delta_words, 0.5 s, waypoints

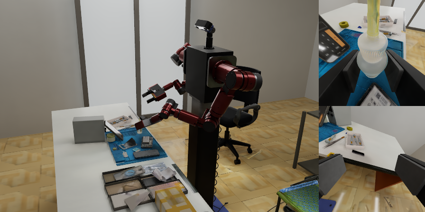R -104 741 2206, -86 39 -33, -45 -27 85, 78. L -127 783 1760, -57 54 62, 74 0 67, 34. Camera 862, 0 34 94, 100 0 0

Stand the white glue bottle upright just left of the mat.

L right 41 near 163 tipaway 4 ccw 10 tipright 1 close 34
